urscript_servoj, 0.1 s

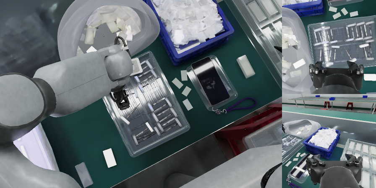R joints 83 -73 -86 115 5 -29 -79, 300 -449 216, 75 34 -57, 41 -91 0, 89. L joints 131 81 -64 -99 -73 33 20, 399 59 108, 1 -3 -100, -99 14 -1, 89. Camera 170 102 1144, 18 -9 -98, -46 -89 0
servoj([1.4548, -1.2675, -1.5019, 2.0105, 0.0907, -0.4990, -1.3837]) # right
rq_move(0) # right
servoj([2.2909, 1.4098, -1.1215, -1.7241, -1.2779, 0.5759, 0.3421]) # left
rq_move(0) # left

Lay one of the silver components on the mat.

servoj([2.3127, 1.4784, -1.1154, -1.7145, -1.3034, 0.5875, 0.3194]) # left
